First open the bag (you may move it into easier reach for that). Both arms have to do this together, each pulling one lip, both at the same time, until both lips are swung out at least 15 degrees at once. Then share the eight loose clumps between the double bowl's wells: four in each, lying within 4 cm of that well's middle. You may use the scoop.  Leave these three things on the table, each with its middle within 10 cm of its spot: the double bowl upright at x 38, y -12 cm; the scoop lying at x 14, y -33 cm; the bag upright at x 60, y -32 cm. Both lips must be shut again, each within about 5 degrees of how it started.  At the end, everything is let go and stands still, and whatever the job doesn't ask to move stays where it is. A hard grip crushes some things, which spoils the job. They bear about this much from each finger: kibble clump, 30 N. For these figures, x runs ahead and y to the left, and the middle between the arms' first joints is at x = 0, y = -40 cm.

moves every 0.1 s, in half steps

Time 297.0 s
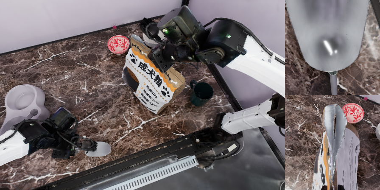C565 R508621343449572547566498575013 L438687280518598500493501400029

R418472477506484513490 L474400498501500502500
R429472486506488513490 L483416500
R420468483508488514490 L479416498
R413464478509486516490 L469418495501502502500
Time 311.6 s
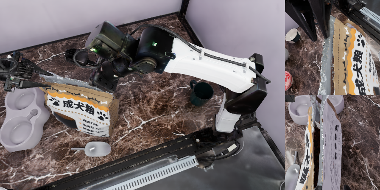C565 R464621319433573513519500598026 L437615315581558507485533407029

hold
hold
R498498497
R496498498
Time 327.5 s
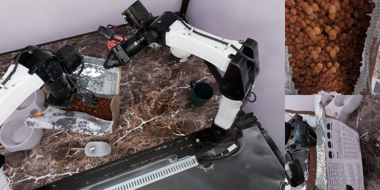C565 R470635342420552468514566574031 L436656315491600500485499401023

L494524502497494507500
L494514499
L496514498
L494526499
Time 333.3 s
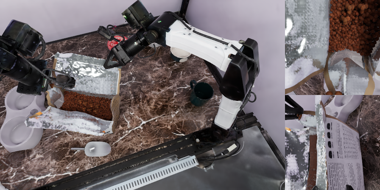C565 R470635342420552468514566574031 L423636322502597522492522403017

L422486504504506502500
L422496504501506504500
L422502504500508503500
L412506511500506503500
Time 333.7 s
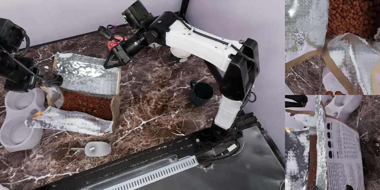C565 R470635342420552468514566574031 L412638324502598519492519402017

L421504509
L422510511498504504500
L423518513493506505500
L414528517491506504500
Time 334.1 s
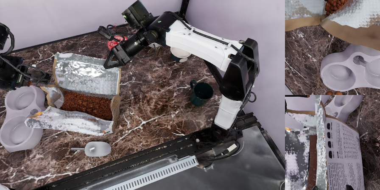C565 R470635342420552468514566574031 L402641327501599516492516402017

L424520514493504505500
L427518515498506504500
L432518511500506503500
L430528515500506503500
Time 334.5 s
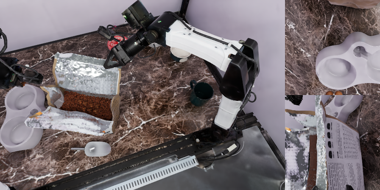C565 R470635342420552468514566574031 L392647329501599511492511401017

L429550513496504501500
L432568511494504499500
L441578507493504497500
L457554506
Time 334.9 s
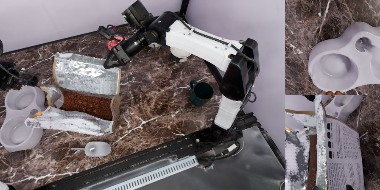C565 R470635342420552468514566574031 L383658331502600506493506400017

L458552510499504498500
L458556510499504498500
L451570507496504498500
L457560501
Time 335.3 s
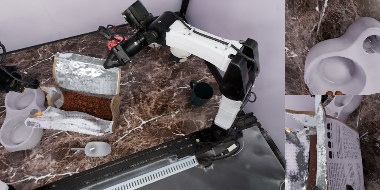C565 R470635342420552468514566574031 L379668333505600503493503400017

L457554501496502498500
L462542502
L465538503499502498500
L467538499
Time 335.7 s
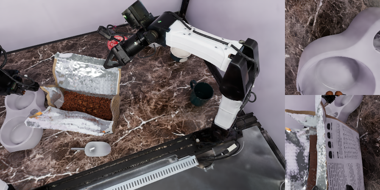C565 R470635342420552468514566574031 L375676334506600501493502400017

L470532496497502500500
L471522494
L474516491
L477514492497502500500
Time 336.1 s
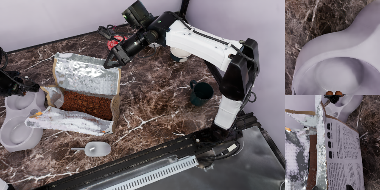C565 R470635342420552468514566574031 L373680335507600501493501400017

L478514489
L478514489
L477510492
L477504492
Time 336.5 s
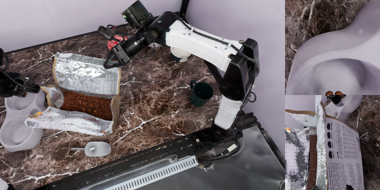C565 R470635342420552468514566574031 L372683336507600499493500400017

L480502489
L484500487
L485498486
L484498484
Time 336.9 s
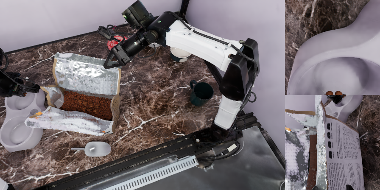C565 R470635342420552468514566574031 L371684336507600500493501400017

L484498484
L487498485
L491494491
L498490497
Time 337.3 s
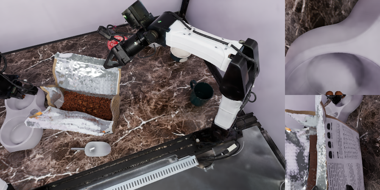C565 R470635342420552468514566574031 L369685334508600498493499400017

L498488501
L498488501
L498488501
L498488501
L498490501
L498490501
L498490501
L498490501
L500492500
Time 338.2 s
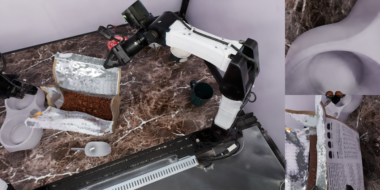C565 R470635342420552468514566574031 L369684334507600499492499400017

L500494500
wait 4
L486516500
L471530501
L460544502
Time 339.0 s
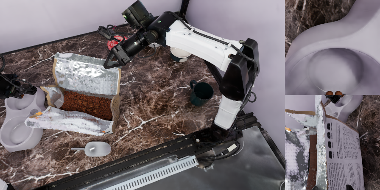C565 R470635342420552468514566574031 L368683334507600499493500400017

L451558503
L463574504
L484590502496504498500
L497592500493504497500
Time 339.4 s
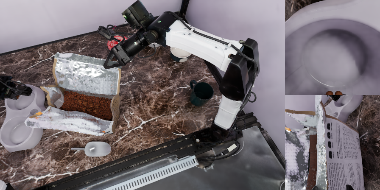C565 R470635342420552468514566574031 L362687334506600501494502400017

L504584502493504497500
L502564506
L502552503
L503546500496504498500
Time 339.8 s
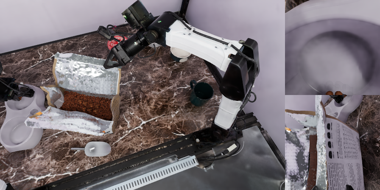C565 R470635342420552468514566574031 L362691335506600501494502400017

L505546497493504497500
L505546497493504497514
L505544497493502497511
L504542495493502497507
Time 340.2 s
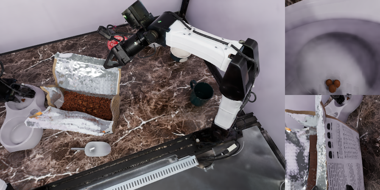C565 R470635342420552468514566574031 L362694334507600500494500400029

L505528497
L503510500
L502498503
L504482502
L505466504
L513426501504502499500
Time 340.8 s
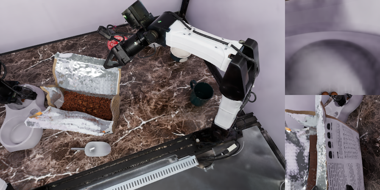C565 R470635342420552468514566574031 L362697334507600498493498400028

L519386499
L538348495508502501500
L535360497511500502500
L548348488513500501500
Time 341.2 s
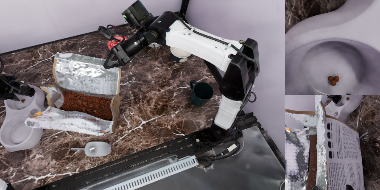C565 R470635342420552468514566574031 L366685334507600499490500400028

L542376487510498500500
L537400486507496500500
L526426489504494499500
L518442490504494499500
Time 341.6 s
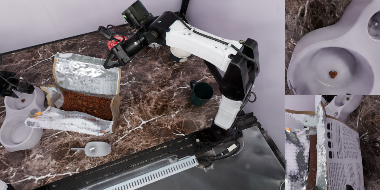C565 R470635342420552468514566574031 L371677333507600500489500401028

L508448494506492498500
L506450498507494500500
L506450498507494500500
L504450499507494500500
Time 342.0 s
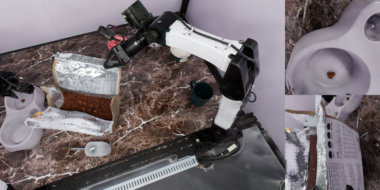C565 R470635342420552468514566574031 L371675332507600499490500401028

L506454501508496501500
L506464501507496500500
L504484499
hold
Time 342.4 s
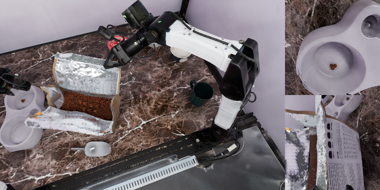C565 R470635342420552468514566574031 L371669332506600503492504400028

L501510502
L501512502
L501512502
L501510502
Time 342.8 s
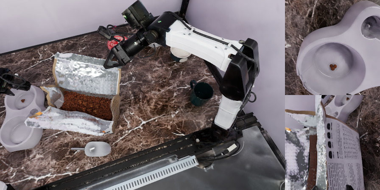C565 R470635342420552468514566574031 L371669332506600503492504400028

L501510502
L500510503
L498510501
L498510501
L498510501
L498510501
L498508501
L500506503
L500502503
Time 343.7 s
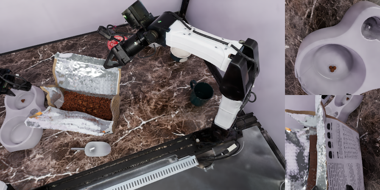C565 R470635342420552468514566574031 L371670332507600503492503400028

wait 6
L523472494503502500500
L544444489506502501500
L569410480508502501500
L587374471511500502500
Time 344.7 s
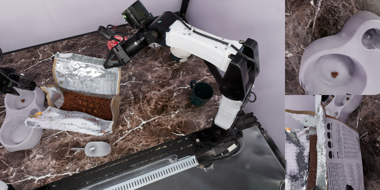C565 R470635342420552468514566574031 L378668332507600502490503401028

L595346465517498503500
L563372468516496501500
L564382460511494502500
L558412457507494500500
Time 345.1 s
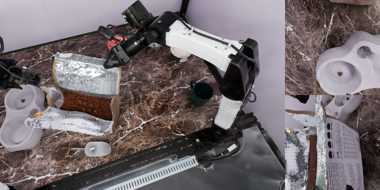C565 R470635342420552468514566574031 L391651331507599511488511401028

L570420460508494501500
L578422457511496502500
L551432464511494502500
L546434468514492502500
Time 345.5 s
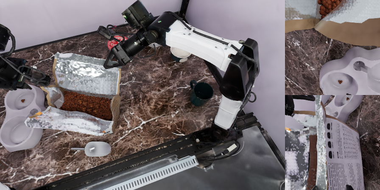C565 R470635342420552468514566574031 L403644327508599513486514402028

L547438469517492503500
L563438468518492505500
L553444470517494503500
L551446472517492503500
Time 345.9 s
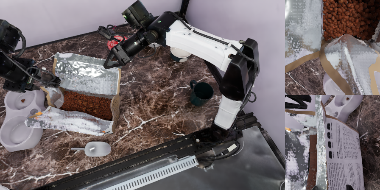C565 R470635342420552468514566574031 L415639324509598517486519403028

L548448474517490503500
L559446473520492503500
L547448477518494502500
L547454479518492502500
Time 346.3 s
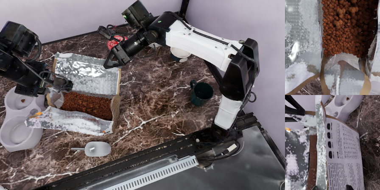C565 R470635342420552468514566574031 L425637320508598520484521403028

L548462481517490503500
L554470479515490504500
L552496480513492505500
L541522488511490505500
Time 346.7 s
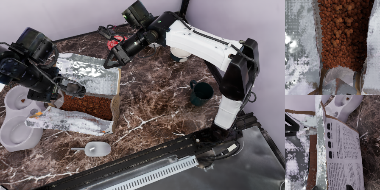C565 R470635342420552468514566574031 L436637316506598521484522404028

L528542495511490505500
L520550503511490502500
L514538512516492498500
L509524520519492496500
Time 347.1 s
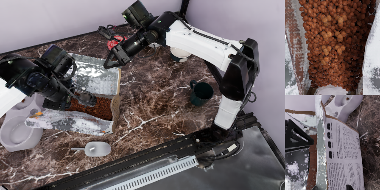C565 R470635342420552468514566574031 L439649314502598518485518403028

L506510523519494496500
L507504520518496495500
L503498515517496496500
L499496513515496497500
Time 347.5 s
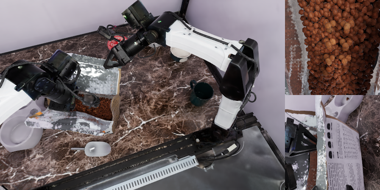C565 R470635342420552468514566574031 L441655316503598520486520403028

L498492511513496498500
L498490511513496498500
L495492511513496498500
L494496509512498499500
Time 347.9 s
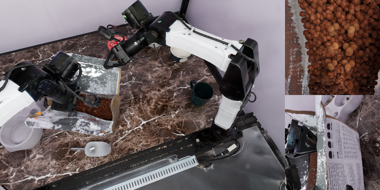C565 R470635342420552468514566574031 L441657317503598521486521403028

L494494509512498499500
L494486509512498499500
L493480507512498499500
L492480506510498500500
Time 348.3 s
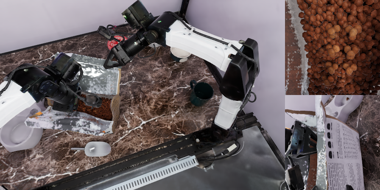C565 R470635342420552468514566574031 L442658317504598521486522403028

L491480504510498500500
L491480504510498500500
L492480503510498500500
L494484502507498500500
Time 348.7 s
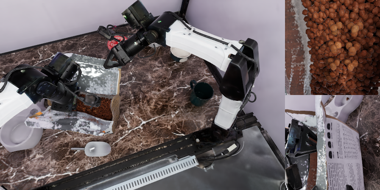C565 R470635342420552468514566574031 L441656317504597525487525404028

L497490502
hold
L500506500
L500506500
L500506500
L500506500
L500506500
L500506500
L500504500
L500504500
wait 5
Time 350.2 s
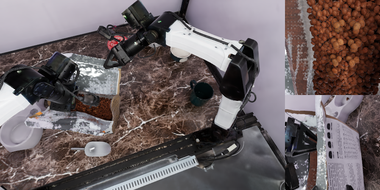C565 R470635342420552469514566574031 L441655317504596526487526404028

hold
hold
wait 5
L505516507
L508530511
